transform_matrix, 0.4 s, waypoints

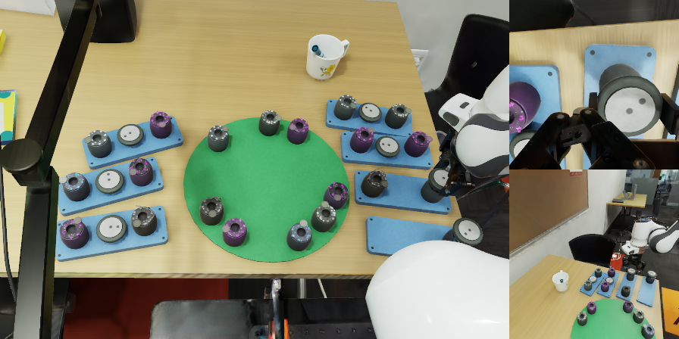R 466 -306 76, 0 0 -100, -99 11 0, 60. Camera -12 202 877, 53 -10 -84, -5 -100 9
matrix: -0.113 -0.994 0.001 0.466 -0.994 0.113 0.003 -0.306 -0.003 0.000 -1.000 0.076; gripper: 0.060

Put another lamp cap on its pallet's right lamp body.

matrix: -0.113 -0.994 0.001 0.466 -0.994 0.113 0.004 -0.306 -0.004 0.000 -1.000 0.076; gripper: 0.082
